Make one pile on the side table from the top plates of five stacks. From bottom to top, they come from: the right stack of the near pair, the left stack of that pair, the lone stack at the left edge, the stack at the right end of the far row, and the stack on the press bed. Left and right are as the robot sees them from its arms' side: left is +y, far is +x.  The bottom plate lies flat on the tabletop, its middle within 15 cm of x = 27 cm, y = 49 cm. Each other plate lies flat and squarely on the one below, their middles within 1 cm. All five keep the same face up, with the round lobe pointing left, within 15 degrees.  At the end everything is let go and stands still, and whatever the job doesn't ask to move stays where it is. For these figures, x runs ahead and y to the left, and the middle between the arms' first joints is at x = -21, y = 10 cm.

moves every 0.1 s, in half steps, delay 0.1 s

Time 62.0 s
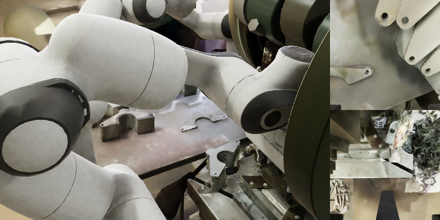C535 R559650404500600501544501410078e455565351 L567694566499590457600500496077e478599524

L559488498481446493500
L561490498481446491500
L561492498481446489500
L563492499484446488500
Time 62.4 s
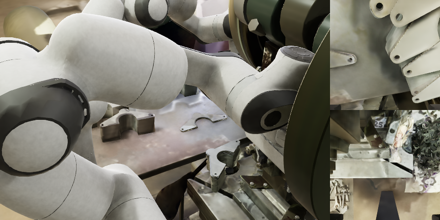C535 R559650404500600501544501410078e455565351 L574694565510587452598501522077e479602525

L559492498484448488500
L553492497486454488500
L545490496488462488500
L531490496489472490500
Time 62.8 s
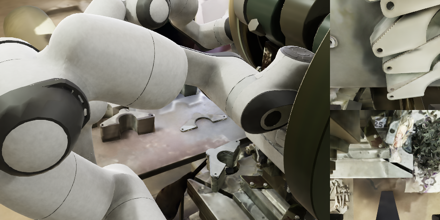C535 R559650404500600501544501410078e455565351 L581694565524584451589501545077e480604525

L527488496491476491500
L525488495491478491500
L525488493491476489500
L523488493491478489500
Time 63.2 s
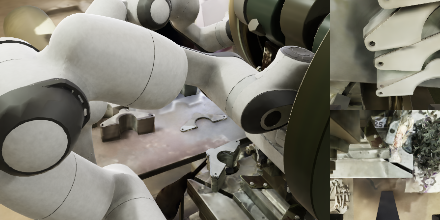C535 R559650404500600501544501410078e455565351 L585694565529583452584501554077e480604525

L521490493491480491500
L519490495491480491500
L517488496493484491500
L512488498495488491500
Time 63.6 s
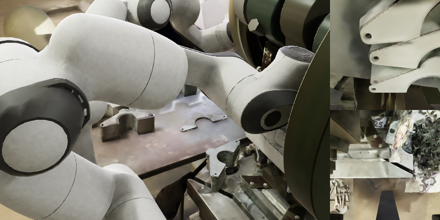C535 R559650404500600501544501410078e455565351 L587695565534581453580502560077e481604525

L508488497495492491500
L506488497495492491500
L506488497495492491500
L506488499495494491500
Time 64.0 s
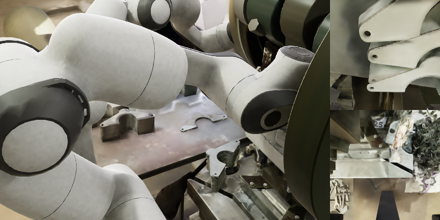C535 R559650404500600501544501410078e455565351 L588695565535581453578502562077e481605525

L502490498497496492500
L498490500499498494500
L494492499
L492492499
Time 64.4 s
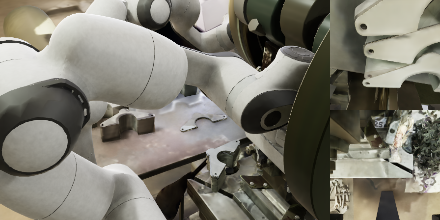C535 R559650404500600501544501410078e455565351 L589694564539579453576501565077e480604525

L492492499
L494492499
L496494497
L498496498
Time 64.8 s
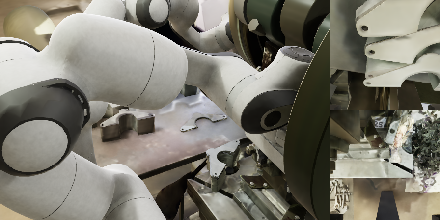C535 R559650404500600501544501410078e455565351 L589694565540579452576501564077e480604525

hold
hold
hold
hold
